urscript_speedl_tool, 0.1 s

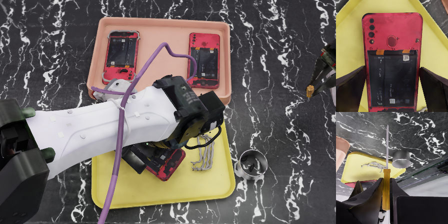R 292 554 324, -16 98 -12, 55 -1 -83, 10. L -51 652 247, -46 82 35, 60 -1 80, 81. Camera 710, 0 90 44, 100 0 0

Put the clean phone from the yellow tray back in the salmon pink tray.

speedl(in_tool([0.000, 0.000, 0.000, 0.00, 0.00, 0.00]), a=5) # right
rq_move(255) # right
speedl(in_tool([0.087, 0.140, 0.011, -0.38, -0.02, 0.45]), a=5) # left
rq_move(80) # left
